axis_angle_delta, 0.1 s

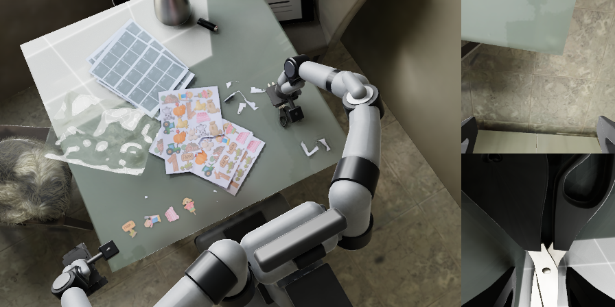R 421 -272 14, 0 -1 -100, 6 100 -1, 36. L 192 500 108, 0 0 -100, -99 -15 0, 87. Camera 33 128 1391, 21 -11 -97, -46 -89 0

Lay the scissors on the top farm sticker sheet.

right position: -0.2 0.2 -0.4; rotation: 0.90 0.43 -0.06 0.3; gripper: 3.6
left rotation: 0.54 0.77 0.34 0.1; gripper: 8.8
